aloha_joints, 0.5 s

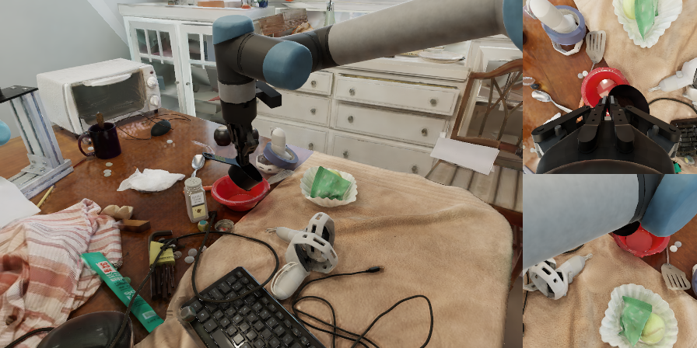R joints -191 -47 65 -112 -96 109, 786 -41 145, 5 -12 -99, -86 50 -11, 5. Camera 381 527 518, 45 -73 -52, -85 -52 -1
[-3.331, -0.817, 1.137, -1.960, -1.678, 1.906, 0.06]

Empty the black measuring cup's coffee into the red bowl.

[-3.333, -0.823, 1.136, -1.958, -1.677, 1.904, 0.00]
